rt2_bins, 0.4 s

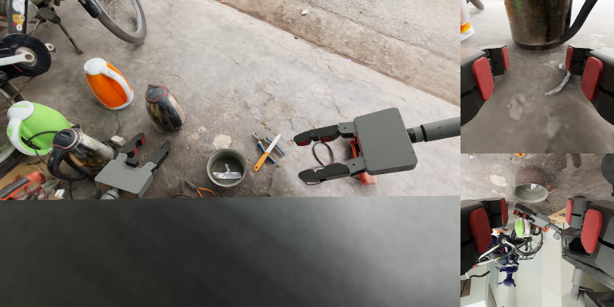R 424 -244 252, 1 85 -53, -100 1 1, 106. L 605 341 29, 89 -27 -36, -33 -94 -9, 106. Base. Camera 139 1 927, 41 -1 -91, -1 -100 0

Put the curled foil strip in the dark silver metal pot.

0 128 128 128 128 128 128 0 132 131 128 128 128 128 0 128 128 128
